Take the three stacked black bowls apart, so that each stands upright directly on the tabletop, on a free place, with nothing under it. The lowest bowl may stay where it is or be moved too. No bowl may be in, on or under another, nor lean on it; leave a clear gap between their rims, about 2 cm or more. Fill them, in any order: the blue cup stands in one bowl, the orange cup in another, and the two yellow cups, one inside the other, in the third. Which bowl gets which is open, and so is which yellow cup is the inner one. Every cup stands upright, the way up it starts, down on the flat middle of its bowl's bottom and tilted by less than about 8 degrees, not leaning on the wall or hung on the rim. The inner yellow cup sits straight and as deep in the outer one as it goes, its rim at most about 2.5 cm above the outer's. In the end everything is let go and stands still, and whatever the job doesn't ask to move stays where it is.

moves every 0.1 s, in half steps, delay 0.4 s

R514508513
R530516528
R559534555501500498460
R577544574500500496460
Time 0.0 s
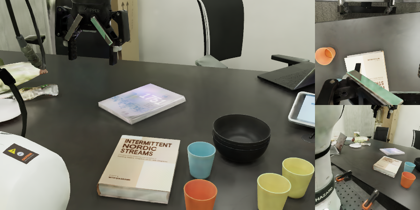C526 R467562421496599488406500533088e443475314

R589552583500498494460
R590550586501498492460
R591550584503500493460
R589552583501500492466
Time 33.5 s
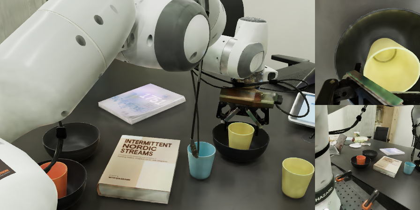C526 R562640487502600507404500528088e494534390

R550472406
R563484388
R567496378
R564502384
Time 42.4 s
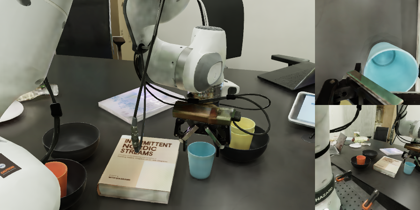C526 R529640459500600500404500528088e481503379

hold
R500502500500500500460
R500502500500500500460
R500500500500500500460
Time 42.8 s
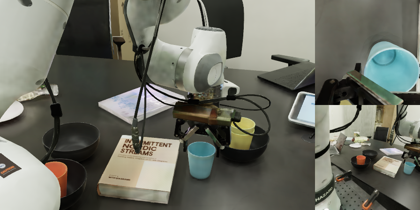C526 R529640459500600500404500528088e481503379

R502498501500500500460
R500478500500500500460
R500456500500500500460
R491408501
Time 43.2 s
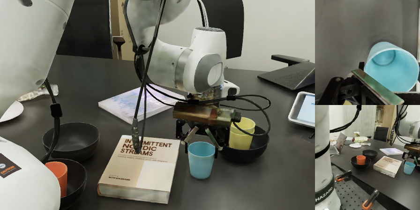C526 R529640459500600500404500528078e481503379

R480380500
R454376507
R434392511
R405440520
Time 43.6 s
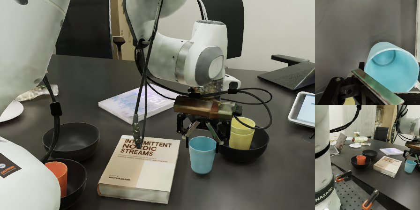C526 R530634460500600500404500528078e480500377

R385472525
R370498530
R369500532
R372498531
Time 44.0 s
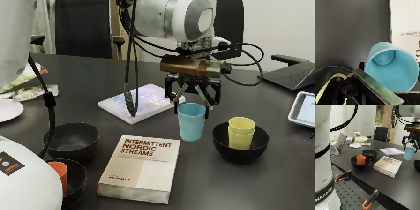C526 R519610462500600500404500528078e471490368

R372498531
R372504531
R371510532
R373522533
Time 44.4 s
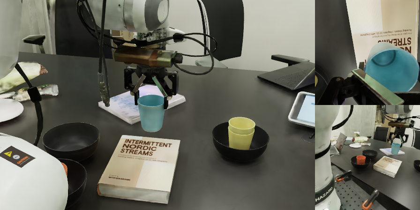C526 R492608469500600500404500528078e463487368

R374528536
R382538533
R388542533
R423538524
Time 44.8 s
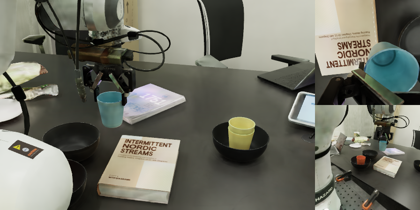C526 R463609476500600500404500528078e457488371

R449530518
R486510507
R497502503
hold
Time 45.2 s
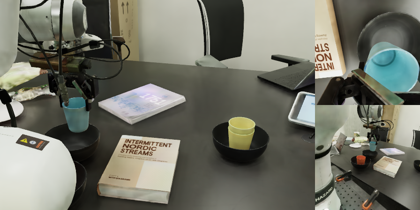C526 R438617482500600500404500528078e451493378

hold
hold
hold
R499522497
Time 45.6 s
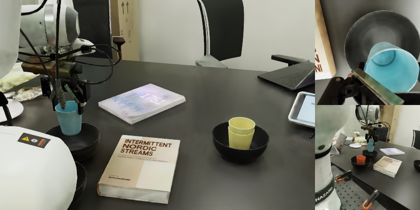C526 R434620484500600500404500528078e450496382

R499544497
R499578502
R501594503
R499570502
R498538504
R500504504500502500514
R500504500498502499510
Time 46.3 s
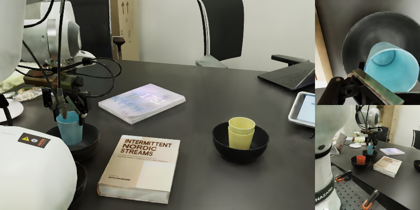C526 R434631483500600499404500528078e450499385

R499504502500500500510
R499502502500500500506
hold
hold
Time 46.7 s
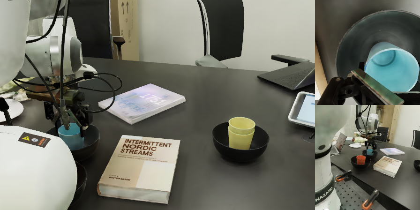C526 R434639483500600500404500528080e450504389

hold
hold
hold
hold
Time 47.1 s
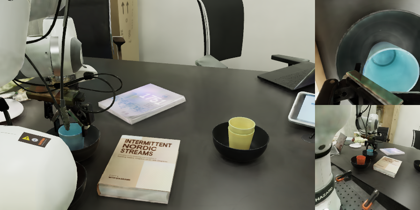C526 R435639483500600500404500528088e450504389

R500476500
R500452500
R500414480
R501394461
R504418450
R506452450
R501494472
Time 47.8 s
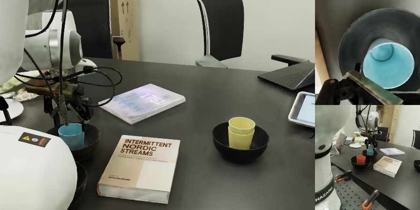C526 R435632484500600500404500528088e450501386

R499502493
R499500502
hold
hold
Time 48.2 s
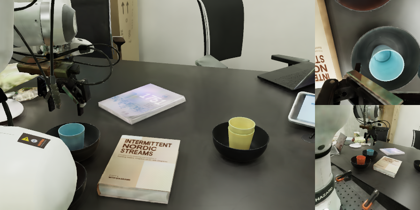C526 R435618475500600499404500528088e449491375

hold
hold
hold
hold
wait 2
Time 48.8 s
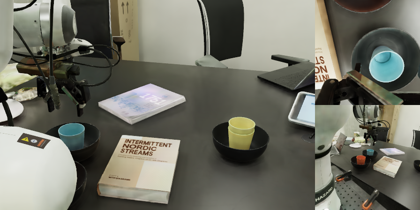C526 R435618475500600500404500528088e450490375

hold
hold
hold
hold
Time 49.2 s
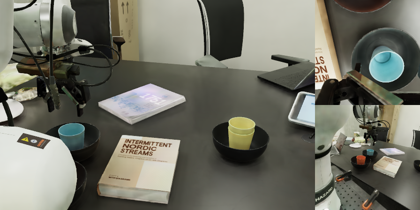C526 R435618475500600500404500528088e450490375

hold
hold
hold
hold
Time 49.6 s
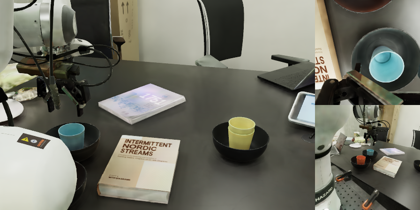C526 R435618475500600500404500528088e450490375

done
